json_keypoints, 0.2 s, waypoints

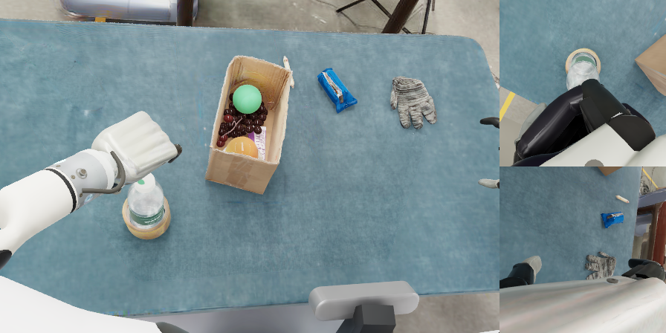R 358 -376 219, 51 41 -76, 78 15 61, 105, tips -7 72 139, -18 162 146, -16 82 75, -38 83 72, -49 78 67. L 305 247 245, 1 0 -100, 52 -85 0, 81, tips 9 74 134, 32 144 148, 25 75 72, 42 70 77, 58 68 66. Camera 9 204 880, 43 -17 -89, -7 -99 15
{"right": {"points": [296.3, -424.7, 309.4, 308.7, -384.8, 180.7, 406.3, -366.3, 256.6], "thumb": [-7.1, 72.3, 139.2], "index": [-18.2, 162.4, 145.7], "middle": [-15.6, 81.9, 74.6], "ring": [-37.6, 82.9, 72.0], "little": [-48.6, 78.0, 66.8]}, "left": {"points": [304.0, 246.2, 365.0, 331.3, 203.9, 245.1, 278.8, 289.7, 245.0], "thumb": [9.2, 73.6, 134.4], "index": [31.9, 143.9, 147.9], "middle": [25.1, 74.7, 71.9], "ring": [41.6, 69.6, 76.8], "little": [57.5, 68.0, 66.0]}}

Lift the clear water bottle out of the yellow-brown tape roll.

{"left": {"points": [304.9, 247.7, 344.6, 331.2, 206.4, 224.7, 279.5, 289.1, 224.5], "thumb": [9.2, 73.5, 134.4], "index": [31.9, 144.0, 147.9]}}
